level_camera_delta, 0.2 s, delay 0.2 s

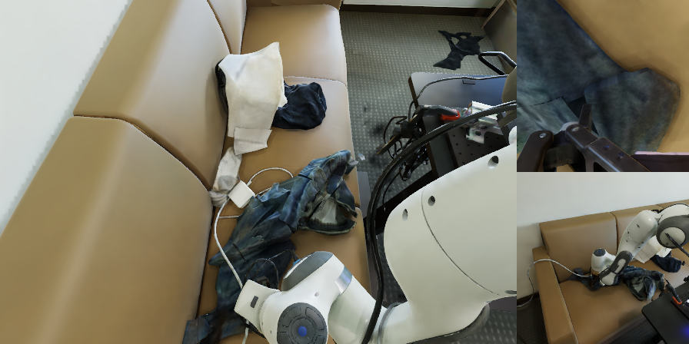R 14 732 -38, -12 99 2, 30 5 -95, 89. Camera 789, -1 89 45, 100 1 0

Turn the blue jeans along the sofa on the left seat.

R491524498500498501501
